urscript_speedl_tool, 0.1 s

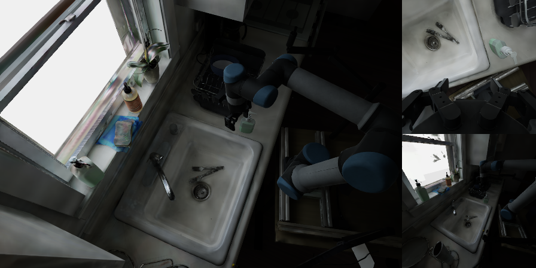R 146 974 552, 16 98 -13, 69 -2 72, 79. Camera 1249, -2 89 45, 100 2 0

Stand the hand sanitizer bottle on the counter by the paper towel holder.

speedl(in_tool([0.168, 0.195, 0.027, -0.01, -0.56, -0.12]), a=5)
rq_move(40)
